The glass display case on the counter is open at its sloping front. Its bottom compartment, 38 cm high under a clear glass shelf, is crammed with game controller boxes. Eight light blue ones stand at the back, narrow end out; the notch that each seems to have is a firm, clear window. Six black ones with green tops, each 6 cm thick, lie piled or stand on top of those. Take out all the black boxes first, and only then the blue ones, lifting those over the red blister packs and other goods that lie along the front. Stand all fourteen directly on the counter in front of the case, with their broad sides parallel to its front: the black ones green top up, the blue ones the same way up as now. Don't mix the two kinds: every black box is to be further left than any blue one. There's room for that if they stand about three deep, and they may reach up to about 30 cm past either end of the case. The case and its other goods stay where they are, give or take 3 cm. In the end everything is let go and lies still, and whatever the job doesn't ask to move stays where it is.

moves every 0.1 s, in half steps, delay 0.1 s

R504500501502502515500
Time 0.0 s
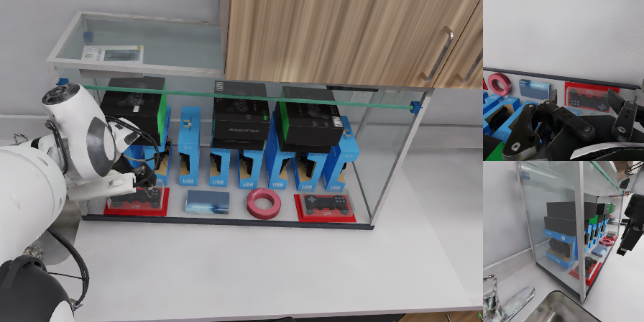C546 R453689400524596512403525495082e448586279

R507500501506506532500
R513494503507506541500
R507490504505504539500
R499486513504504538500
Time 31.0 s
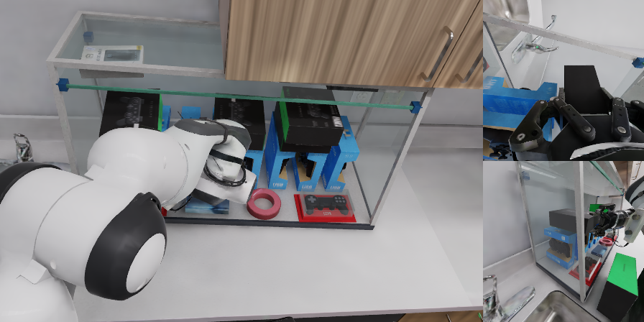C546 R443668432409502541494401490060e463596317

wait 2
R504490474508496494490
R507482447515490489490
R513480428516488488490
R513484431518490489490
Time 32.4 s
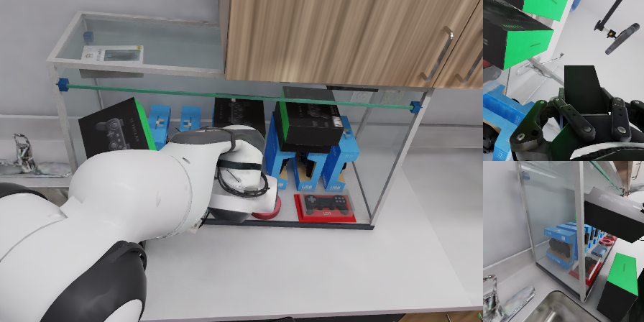C546 R449664397403516521476414454060e461589299

R506508433517482483490
R507510434520480483490
R507514432520480483490
R507514432519480482490
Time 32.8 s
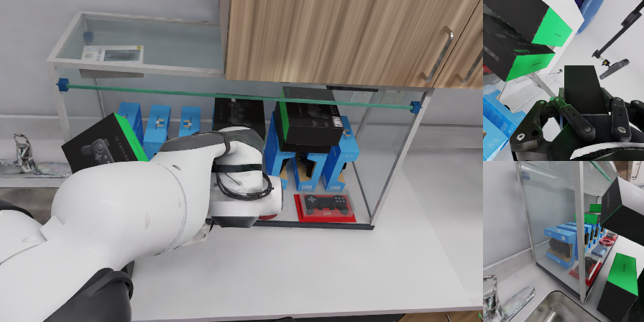C546 R450666383404526510473425439060e459588291

R506516433519480482490
R504518435520480480490
R505524437522478482490
R505526437523478480490
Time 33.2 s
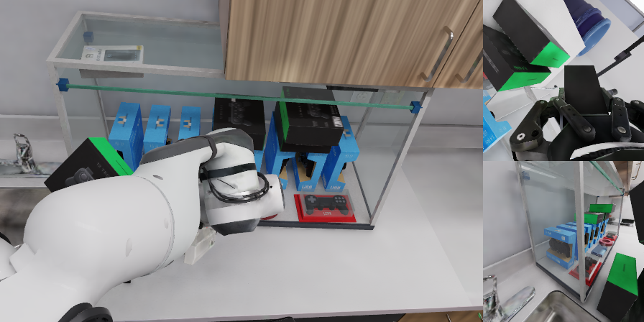C546 R451670369408539500474439425060e457586283

R506530442521478479490
R506532444521478479490
R504534450521476479490
R503540454521478479490
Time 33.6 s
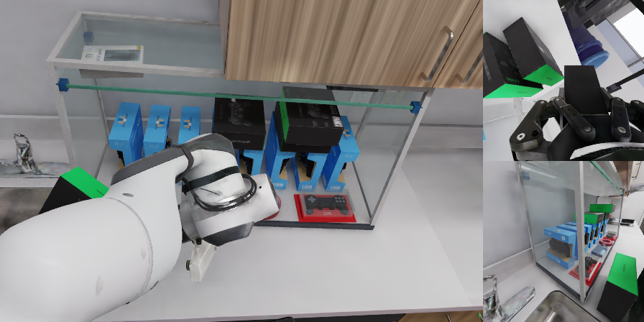C546 R453676356415553492481456412060e453586274

R503544460521478479490
R503546463523480480490
R506554476523480477490
R503560484524482476490
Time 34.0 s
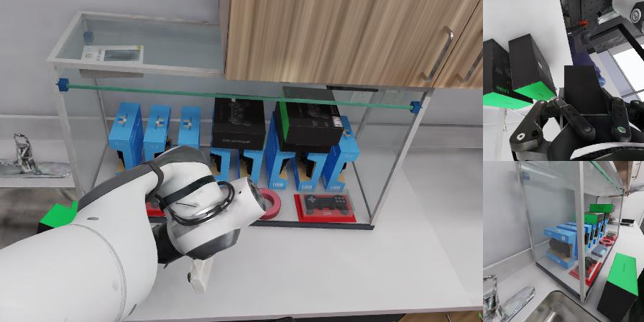C546 R454685348426567489490473404060e449587265

R501566496523484475490
R501568501521486476490
R501568511519488479490
R498564517517492481490
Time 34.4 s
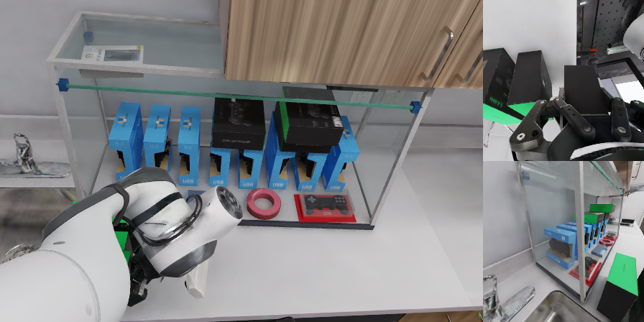C546 R455699347440580493499490400060e446589259

R498538514511496488490
R497530513507498493490
R497526516507498495490
R495536517505498494490
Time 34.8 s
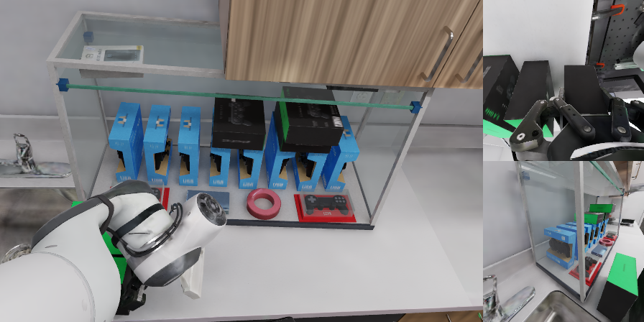C546 R455707350448585497502498400060e447589259

R495528512504498496490
R499518510
R499516504
R499518504
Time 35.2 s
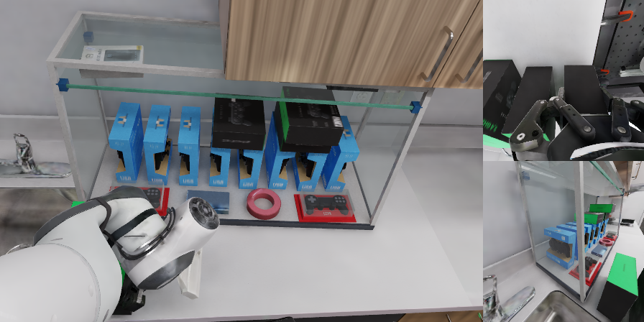C546 R454713351450587498503500400060e448588263

R500516506
R499512504
R499514504
R499510504
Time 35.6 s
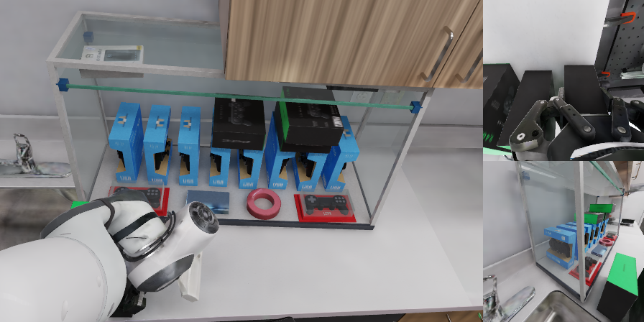C546 R454716352450587498503499400060e449587265

R500506503501500501514
R500504503500500500514
R500504503500500500514
R500502503501500499509
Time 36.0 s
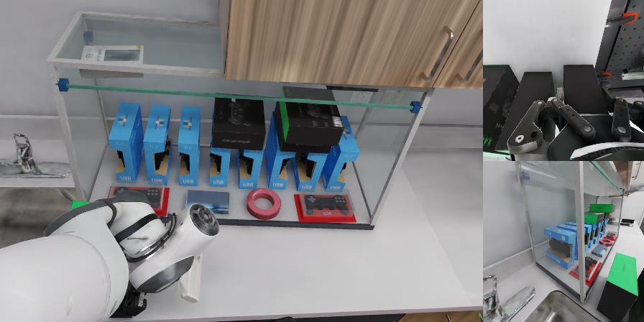C546 R454717352450586498503500400069e449587266

hold
hold
hold
hold
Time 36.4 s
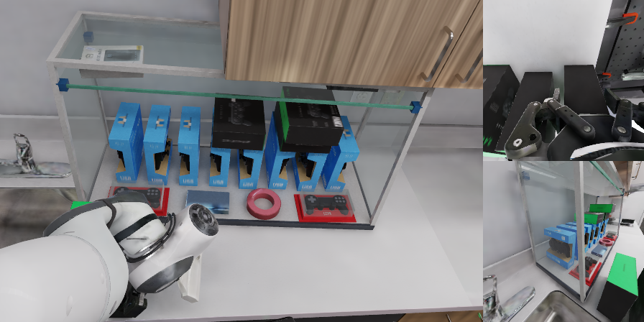C546 R454717352450587498503500400074e449587266

hold
R513478501
R526456501
R546444503500494494500
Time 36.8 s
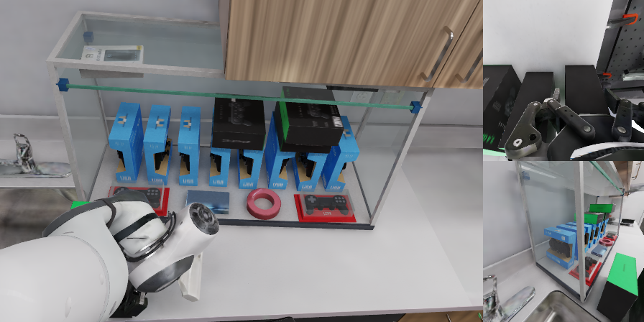C546 R456715353451587499503501400074e449587266

R554452502498490487500
R555462511496484480500
R555464516496480478500
R555466522496478475508
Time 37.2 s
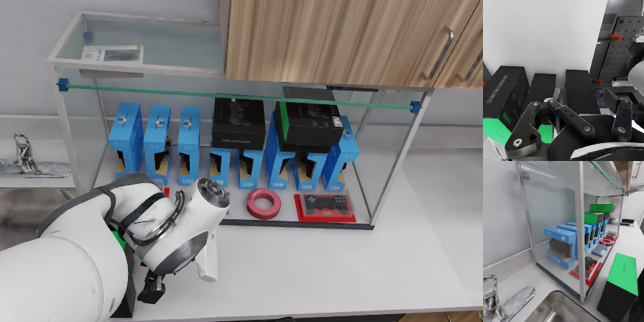C546 R466705355460592495512500401074e448588263

R557470523495478472508
R554472526497476470506
R551474527497476470500
R550478528497476470500
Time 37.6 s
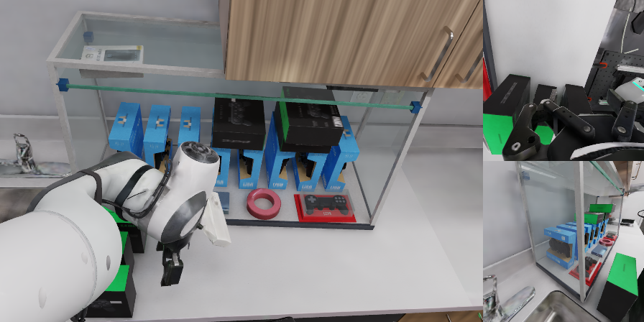C546 R477699360481598488529494404082e447587267

R549480530497476470500
R547480531495476469500
R547480531495478469500
R547480534497478470500
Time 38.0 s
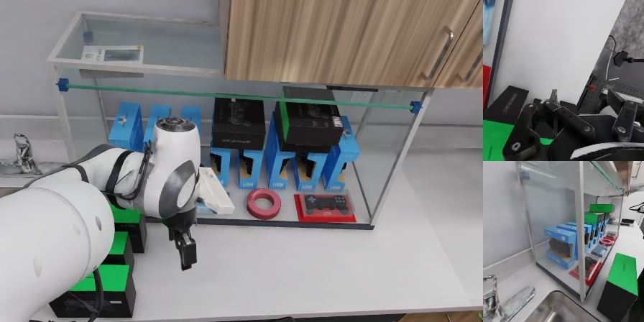C546 R486695367505599485544484411082e447586271

R546480533497476470500
R549480532495476469500
R547480534495476469500
R546480535495478472500
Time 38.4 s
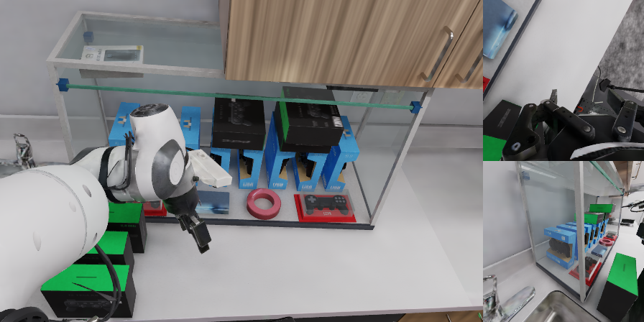C546 R495690374529595486554472421082e447586275

R546478535495478472500
R546478538495476469500
R546478538495476469500
R545480537497476470500
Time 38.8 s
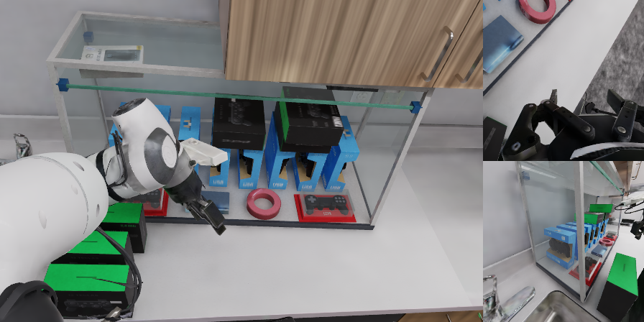C546 R504686382550586490560457433082e447586280

R546476538497476470500
R545476540495476469500
R544478541494478471500
R545478543495478472500
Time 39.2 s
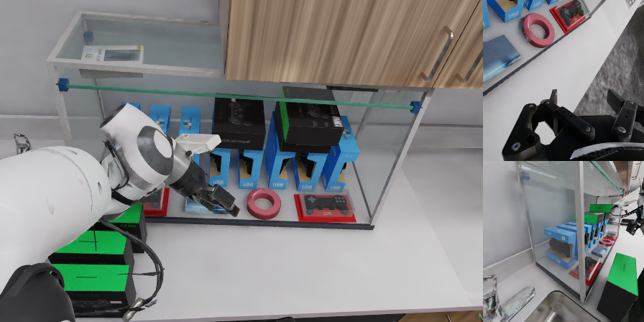C546 R512681390568573498561442446082e448586283

R546476541495476472500
R545474540494474471500
R544474541495476469500
R544476544497476470500
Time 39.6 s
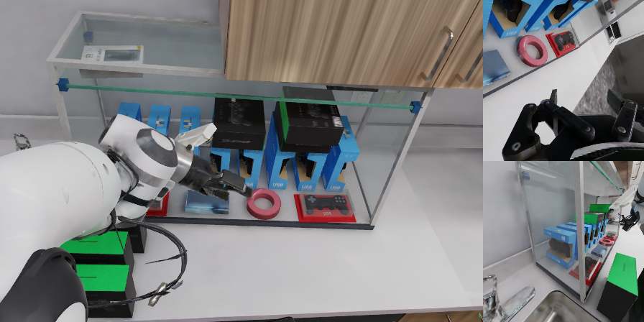C546 R520676399581558509557428460082e449586288

R544476544495476472500
R545474543494476471500
R544474544494476471500
R542476546495474472500
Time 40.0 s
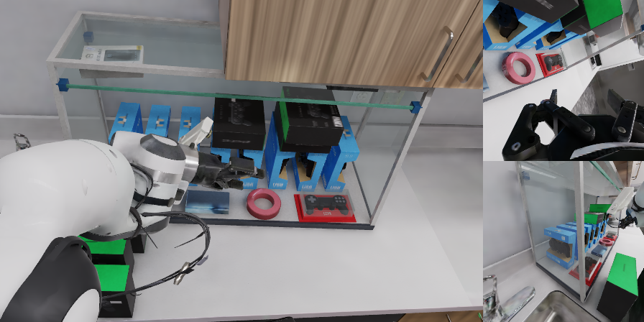C546 R528671408588541523546416473082e451587292

R545474545494474473500
R545472543493474472500
R541472544493476472500
R541472544495476472500
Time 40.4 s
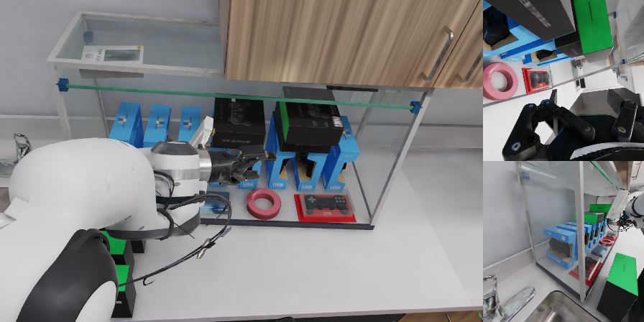C546 R536666417589525538532406486082e454588296

R542472546495474472500
R527484527496484483500
R524486521496488486500
R519480527495486482500
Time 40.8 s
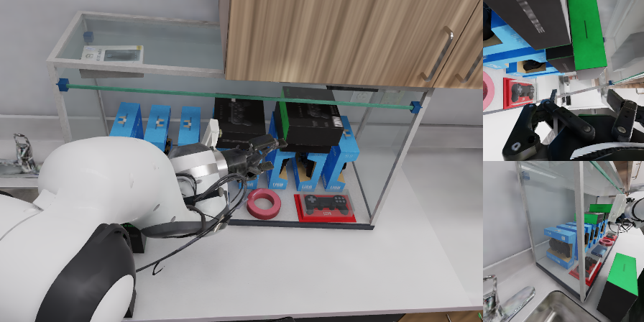C546 R543662425586513550519402493082e458589300

R529482528497484482500
R522492514499492492500
R512488513498492493500
R509486514497492492500
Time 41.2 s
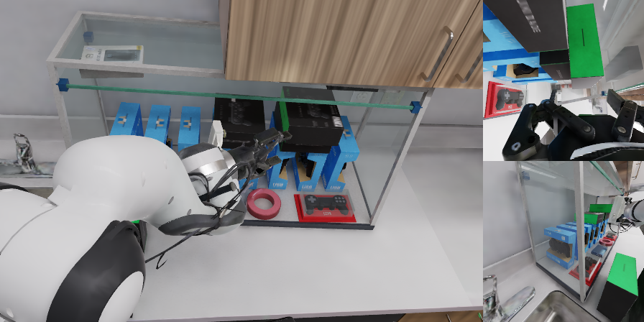C546 R546660429582506557510401497082e460590303

R516488512498492490500
R516492512498494493500
R513492512498494493500
R513490512498494493500
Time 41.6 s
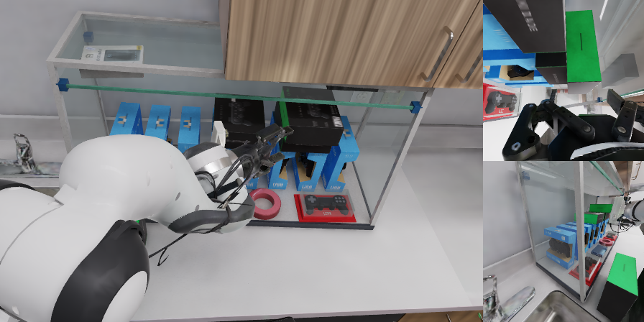C546 R548658431579503561505400499082e461590304

R513492509499494492500
R509494508500494494500
R507496504
R506496500
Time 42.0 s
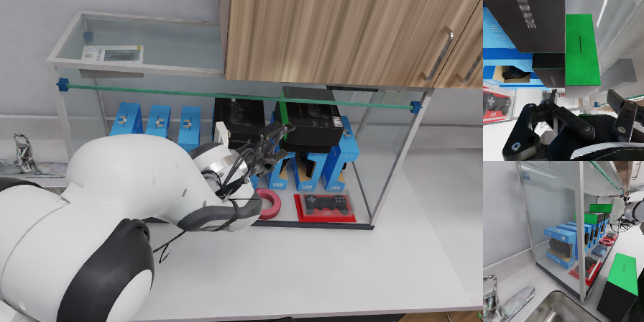C546 R549657433577501564501400500082e462591305

R506496500
R504496498
R503496500
hold
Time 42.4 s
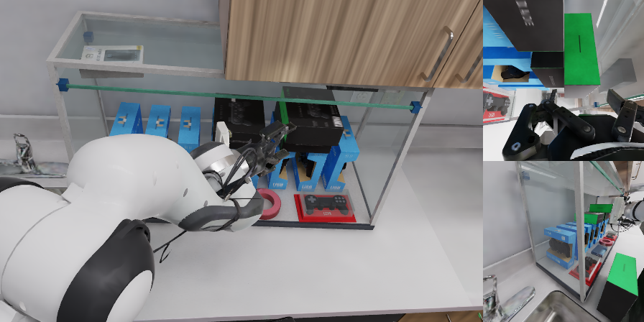C546 R550657433577500564500400500082e462591305

hold
R520500510
R541500520
R552502532
R545502537
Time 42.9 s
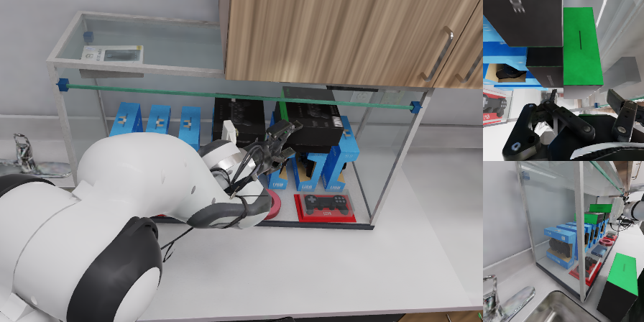C546 R555657435577500564500400500082e464592307

R532500533
R530500526
R518500516500500500460
R509500508500500500460
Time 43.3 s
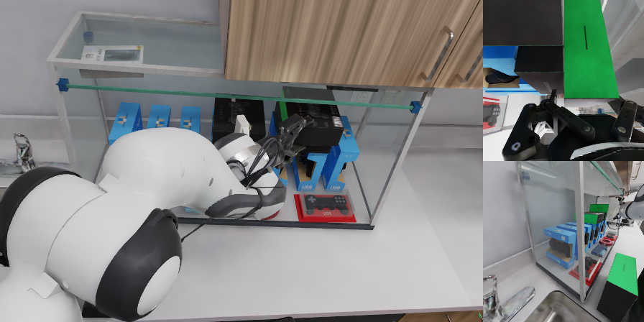C546 R562657441577500564500400500081e468596313

R500500503500500500460
R500500503500500500460
R500494479507508501460
R499488456517514502460
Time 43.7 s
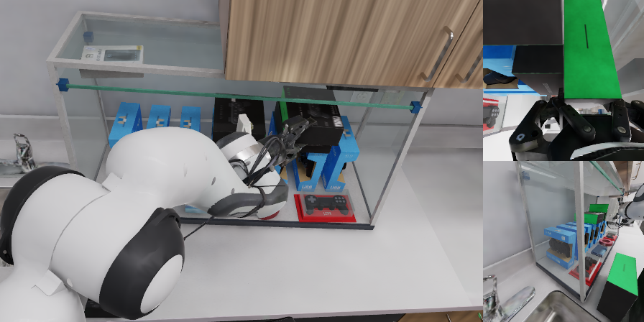C546 R563657441577500564501400499061e468596313

R494484434523520501460
R490482430526520501490
R491492428527522503490
R490500427527524503490
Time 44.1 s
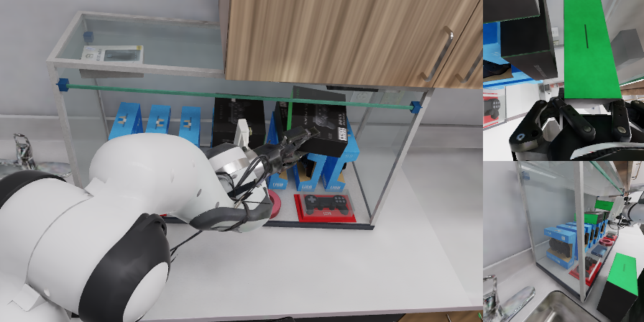C546 R563654429585492552502402482060e465593309

R487510430527524503490
R486514431529524504490
R485522433526524504490
R483524434526524504490
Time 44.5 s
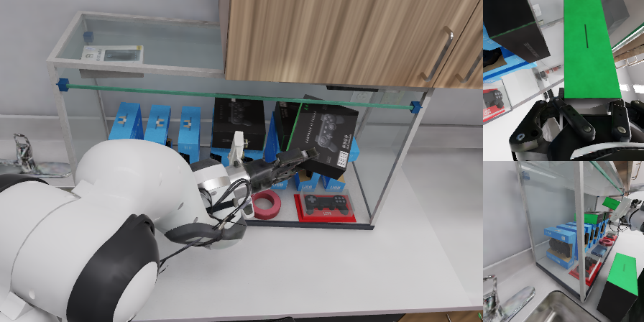C546 R561658414593487535501407463060e462592307

R482522436529524504490
R482526436529526504490
R479526439529526504490
R477524442530526502490
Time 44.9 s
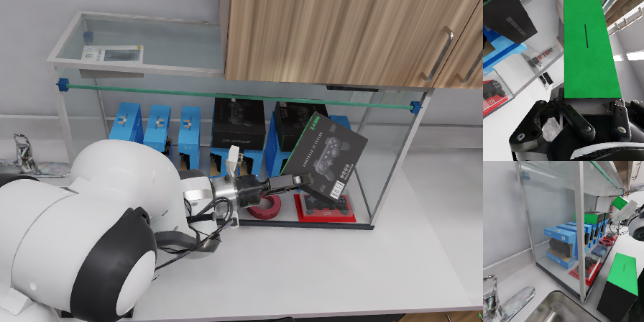C546 R557664401598485515496417445060e461592309

R477520442530526502490
R480520445528526501490
R485510468516516500490
R487508475514514499490
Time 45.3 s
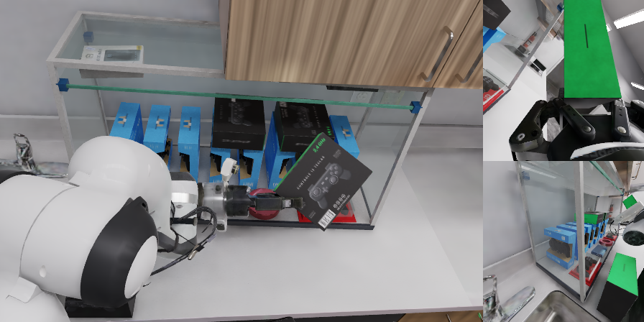C546 R553668390599486496487430430060e460594312

R488508471518516500490
R484510467518518500490
R488506484510510501490
R492502485508508499490
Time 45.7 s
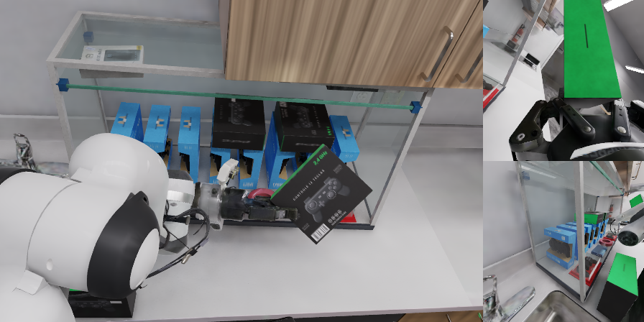C546 R551671385598488485480438424060e460595315

R493502483508510499490
R490504484508510499490
R489504488508508499490
R492502485507508498490
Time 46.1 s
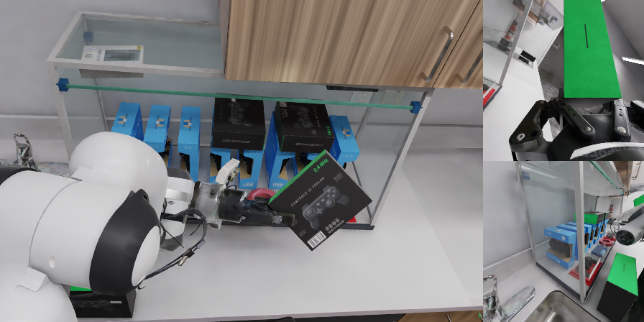C546 R550672382597489479476443421060e460595316

R492502485507510498490
R491502489506508500490
R493500493
R496496496
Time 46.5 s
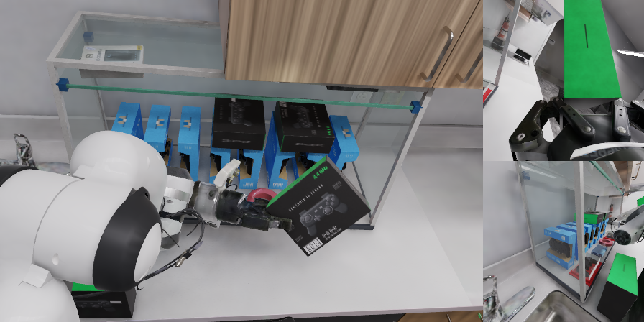C546 R549673380596490474473447420060e460596317

R498496496
R498496496
R498496496
hold
hold
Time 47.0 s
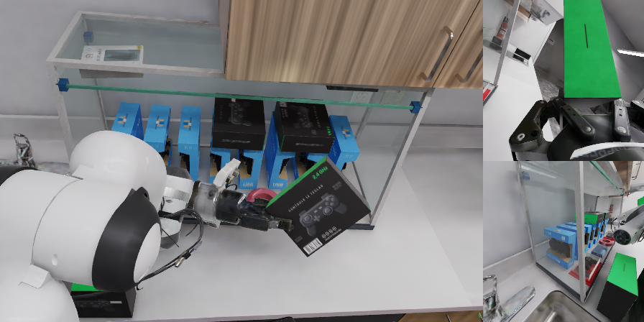C546 R548673379596490473472447420060e460596316

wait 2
R489508482514510499490
R481516464527522500490
R473520461530528500490
R477520466528526498490
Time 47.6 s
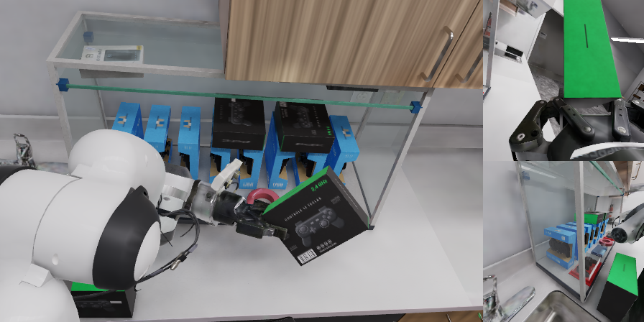C546 R546674374593494463464458417060e460596317

R478520467528526498490
R477518466528528498490
R475516470528528498490
R477518472527528497490
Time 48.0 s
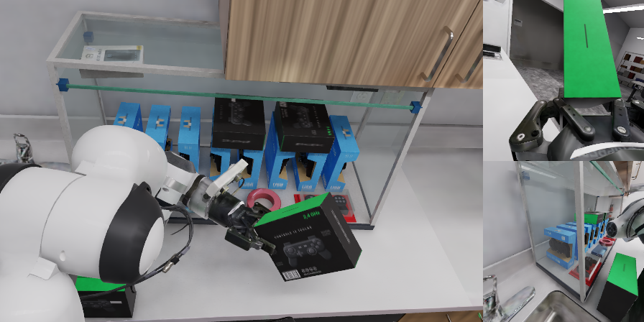C546 R541678367583503445447476419060e461597319

R478520473527528497490
R478520473527530497490
R479518476527530497490
R477518477525530496490
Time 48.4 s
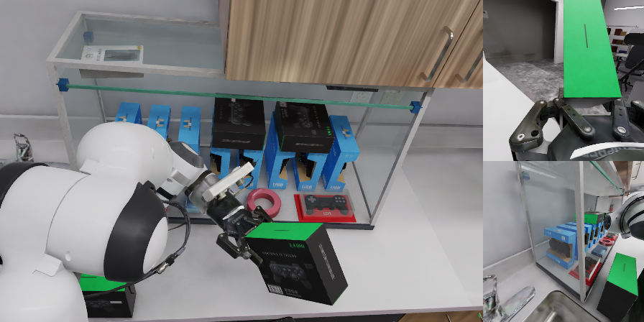C546 R535682360570514430430493429060e462598320

R478518480524530497490
R478518483522530496490
R478516486522532496490
R478518486522532496490
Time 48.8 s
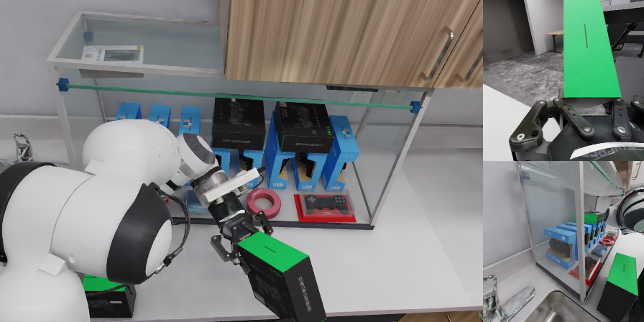C546 R530685356554526420416507446060e463598321

R479518487522534496490
R480516490521534497490
R478516494521534497490
R480516496520534496490
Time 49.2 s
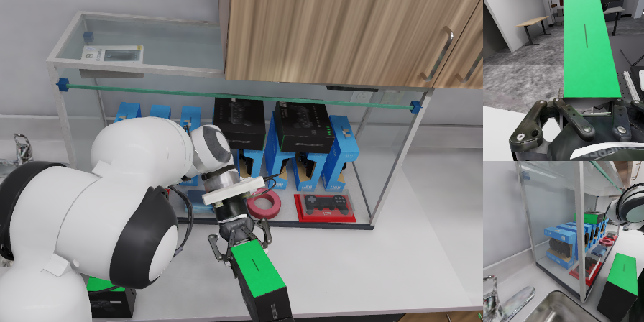C546 R525689353534538414406516470060e465599320

R480516498518534495490
R482516500517534496490
R482516503518534497490
R482516503517536496490
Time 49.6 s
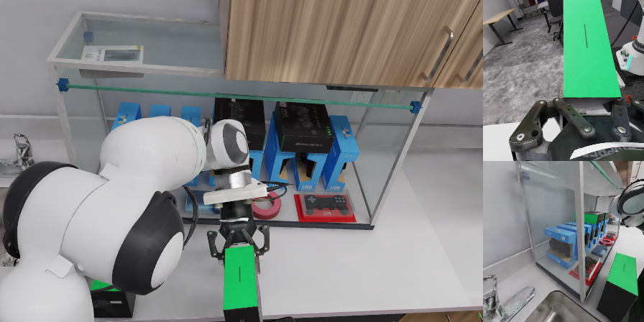C546 R521692353514549414402521497060e467599320

R482514505517536496490
R481512510517536496490
R481512513517536496490
R482510511515536498490
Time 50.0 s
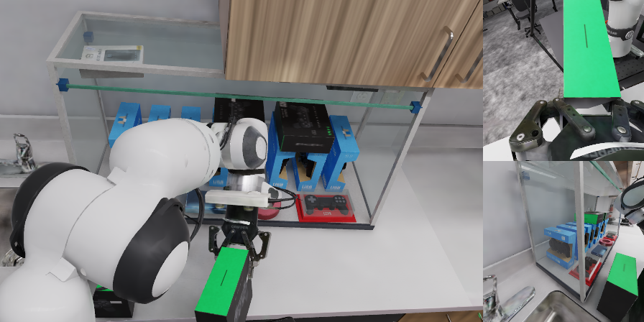C546 R516694354493559420406522525060e470599318

R484510515514536496490
R484510518514536496490
R483508519514538496490
R483506519514538496490
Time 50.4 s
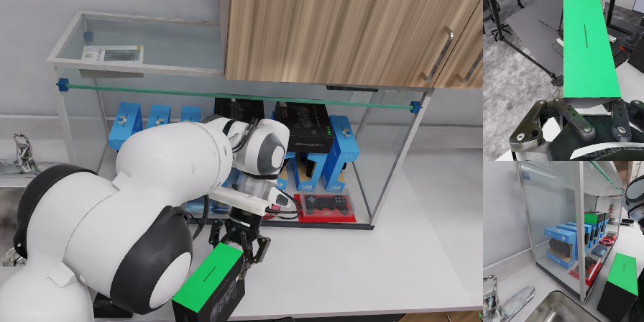C546 R512696357474568431417521551060e471598316

R484506521515538498490
R483508525513538498490
R483508525513538498490
R485510526511538499490
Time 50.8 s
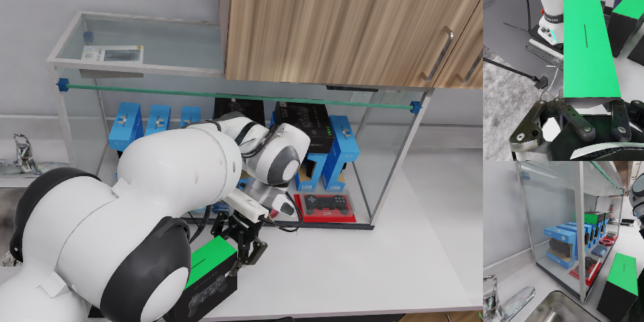C546 R508697362458574447435516574060e471596312

R483508528511538499490
R485508529511538499490
R485510532511538499490
R483512531511540499490
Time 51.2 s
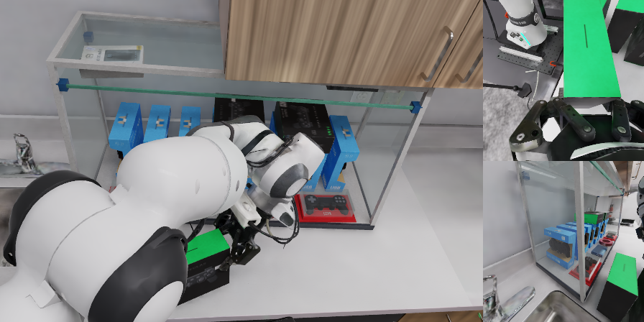C546 R505699368447578467458509590060e471595309

R483516531510540501490
R481520531510538501490
R479528527507532501490
R483532519506526500490
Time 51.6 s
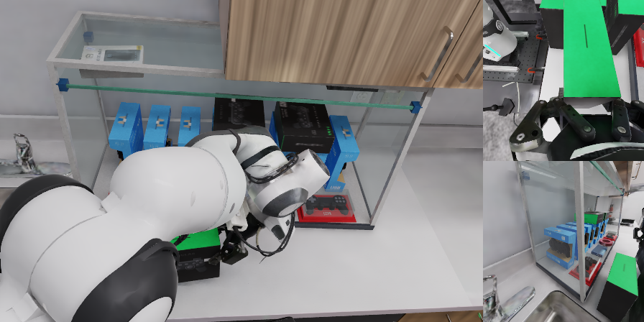C546 R500702375440579488484503599060e469593305

R487530512504520501490
R492518509503514500490
R499514504500506500490
R503516503
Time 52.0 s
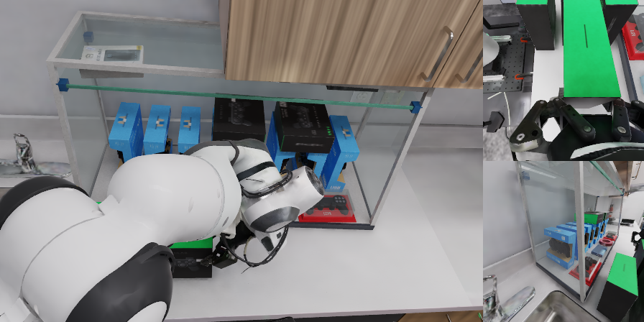C546 R497707377438579497495500600060e468592304

R503520503
R503518503501502499490
R503514503
R503514503
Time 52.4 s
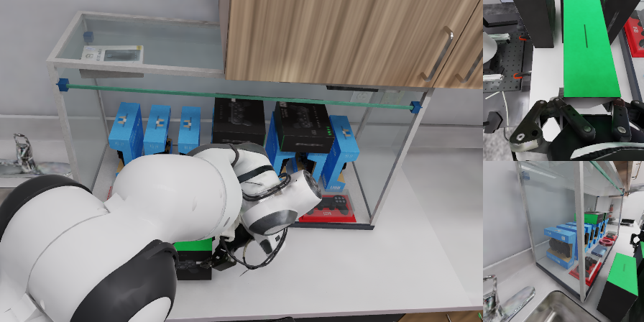C546 R497710377438579497496501600060e469593305

R503512503
R503510503500504500514
R503508503500502500514
R503508503500502500514
